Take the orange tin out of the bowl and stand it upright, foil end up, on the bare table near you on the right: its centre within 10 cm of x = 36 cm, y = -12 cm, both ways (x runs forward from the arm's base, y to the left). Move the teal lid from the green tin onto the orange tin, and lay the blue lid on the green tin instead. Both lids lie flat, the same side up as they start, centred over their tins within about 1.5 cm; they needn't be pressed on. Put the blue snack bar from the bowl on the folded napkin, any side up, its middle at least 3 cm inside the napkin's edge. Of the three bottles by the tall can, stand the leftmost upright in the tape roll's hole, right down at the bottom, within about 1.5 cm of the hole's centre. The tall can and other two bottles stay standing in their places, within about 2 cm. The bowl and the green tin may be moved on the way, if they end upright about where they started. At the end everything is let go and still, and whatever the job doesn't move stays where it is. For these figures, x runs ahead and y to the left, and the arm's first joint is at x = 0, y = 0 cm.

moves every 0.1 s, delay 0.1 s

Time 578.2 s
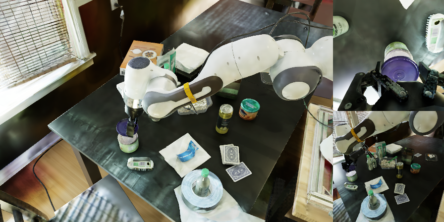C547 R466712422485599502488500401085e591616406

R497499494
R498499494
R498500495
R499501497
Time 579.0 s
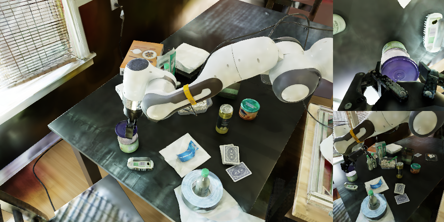C547 R465712420485599502489500401085e591618405

hold
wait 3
R500510499499499501490
R499518500
R499521500
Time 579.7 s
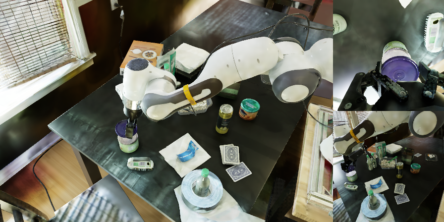C547 R465713421485599502489501401085e591618405

R497522500
R494519500498499503490
R492515501498499503490
R492510501498499504490
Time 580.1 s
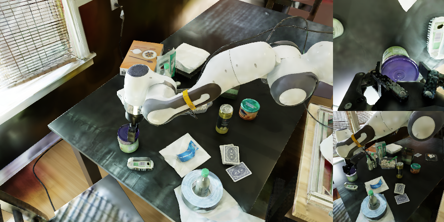C547 R467719420487599502489501401085e590621405

R492508501498499504490
R492508501498500504490
R493509501498500504490
R493510501498500504490
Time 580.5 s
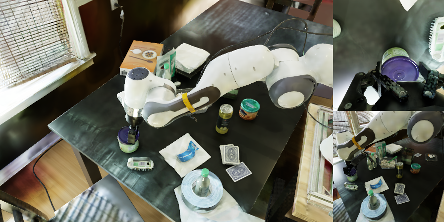C547 R467722420487599502489501401085e590624405

R493510501498500504490
R493507501498500503490
R492504501498500503490
R492501501498500503490
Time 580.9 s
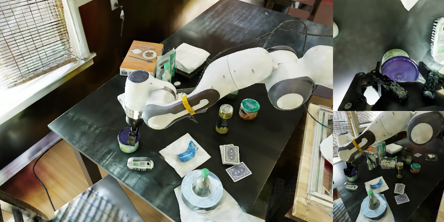C547 R467724420487599503489501401085e590626405

R494500502498500503490
R495500502498500503490
R496500502498500503490
R496500501498500503490
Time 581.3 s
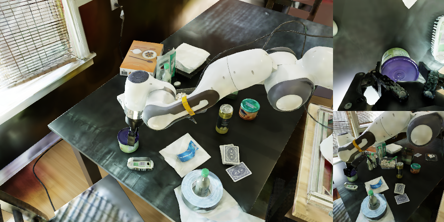C547 R466724420486599503489501401085e590627405

R497501500
R499501498
R500501497
R501502497
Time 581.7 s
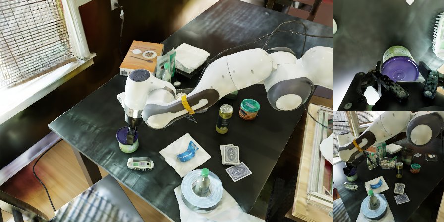C547 R465724421484599502488500401085e590627406

R501502498
R502501498
R502501498
R502501498
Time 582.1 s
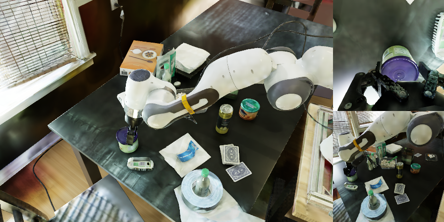C547 R464724421483599501489499401085e590627406

R502501498500500499514
R502501498
R502501498
R502501499
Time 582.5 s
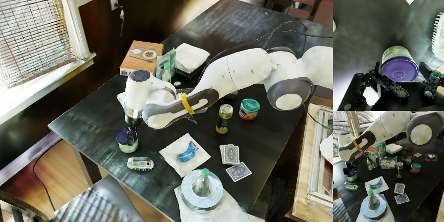C547 R465724420483599501489499401088e590627406

R500498501
R499497502
R499496502
R499496502
R499496502
R499497502
R503487502
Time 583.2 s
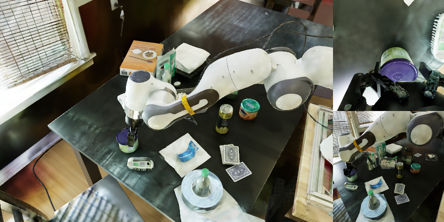C547 R465725420484599500489499401088e590626406

R507477501
R512468500
R517463499
R528457497
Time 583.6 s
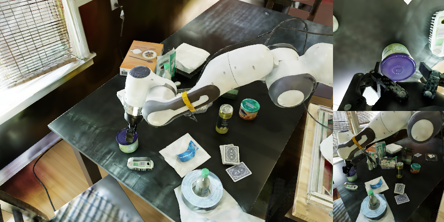C547 R464719421483598501489499401088e591622406

R537454495
R547448493
R555444492
R547458493
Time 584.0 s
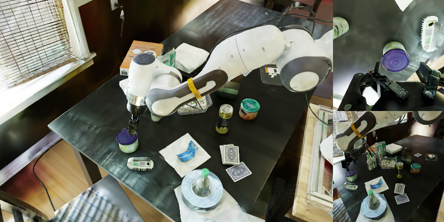C547 R469705420482598501488499401088e594606405

R538475494
R527492496
R518503497
R511506498
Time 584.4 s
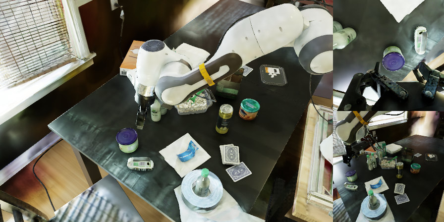C547 R477695419484599500488498401088e600592404

R508505498
R505501498
R503498498
R501496499
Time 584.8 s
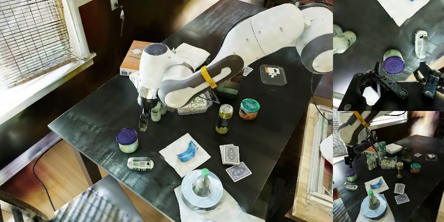C547 R480698419484599501489499401088e601591403

R500497500
hold
hold
R499502500
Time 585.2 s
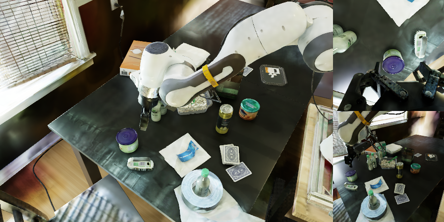C547 R480696419484599501489499401088e601590403

R499502500
R498501500
R498501500
R498501500
R498501500
R498501500
R498501500
R498501500
R498501500
R498501500
R498501500
R498501500
R498501500
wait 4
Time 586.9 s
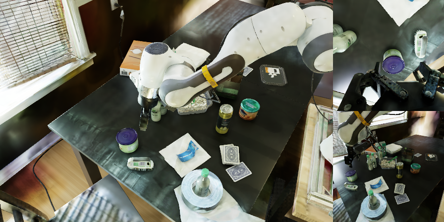C547 R480697419484599501489500401088e601590403

hold
hold
hold
hold
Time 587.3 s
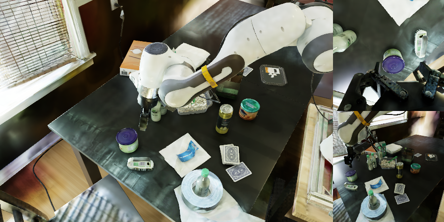C547 R479697419484599501489500401088e601590403

hold
hold
hold
hold
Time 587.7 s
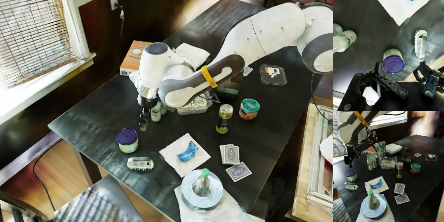C547 R479697419484599501489500401088e601590403

done
